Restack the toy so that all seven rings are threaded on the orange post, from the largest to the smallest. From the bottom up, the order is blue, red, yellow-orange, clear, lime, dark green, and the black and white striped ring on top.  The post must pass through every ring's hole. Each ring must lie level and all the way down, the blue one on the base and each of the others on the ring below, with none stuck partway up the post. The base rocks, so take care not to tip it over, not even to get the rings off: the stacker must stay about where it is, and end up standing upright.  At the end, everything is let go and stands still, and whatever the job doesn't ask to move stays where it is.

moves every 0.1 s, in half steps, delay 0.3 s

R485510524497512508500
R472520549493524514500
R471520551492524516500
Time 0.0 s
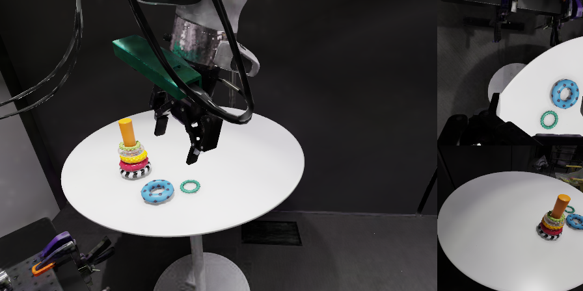C530 R478563349469595504429474566088e392467304

R463526563491528520500
R461526569489534524500
R469518557491530520500
R468518561490532522500
R467516569489536524500
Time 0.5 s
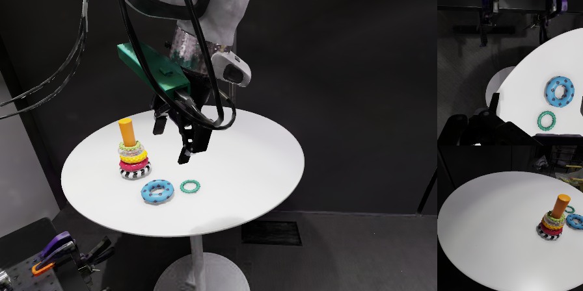C530 R473567358462592506442471576088e394467307

R473510558491530520500
R471514562490530522500
R467516569489534524500
R473512558491530520500
R471514564488530521500
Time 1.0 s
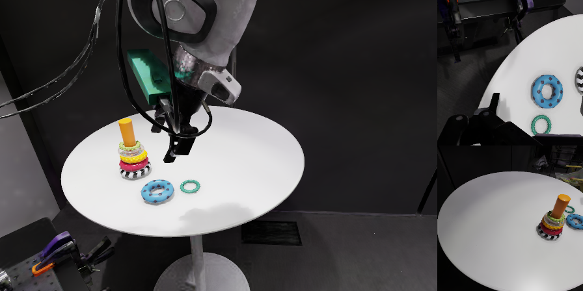C530 R466572368453588509460470586088e399468312

R466516571487534523500
R474512561490530522500
R471516564490532522500
R469518570489534524500
R475514559491528520500
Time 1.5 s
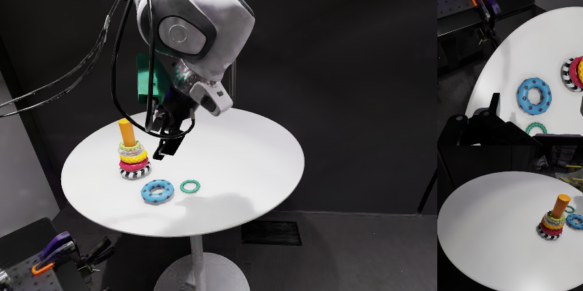C530 R459577380445582515481471594088e402470317

R472518566488530521500
R471520575487534523500
R477516564489530517500
R476520568489532519500
R474524573488536521500
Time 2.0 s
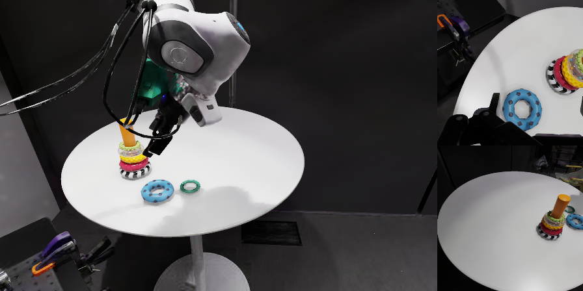C530 R452581391437575521502474597088e406471322

R478518562489530517500
R475524565489532519500
R470526572488536521500
R474520561489532517500
R470524559489530517500
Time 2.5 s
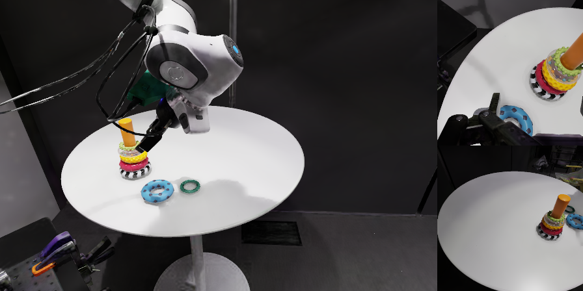C530 R447585402433569529522481596088e409473327

R471522558489530517500
R472520556489530517500
R480514539491524514500
R483512534493520513500
R487508531494520511500
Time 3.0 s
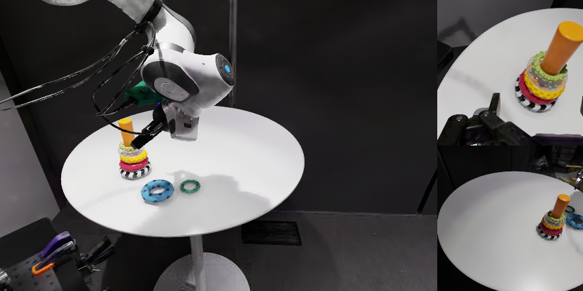C530 R441589413432563537540490591088e410475331

R487508531494518511500
R485508529495516509500
R487508525495514509500
R489506524495514509500
R490506522494514506500
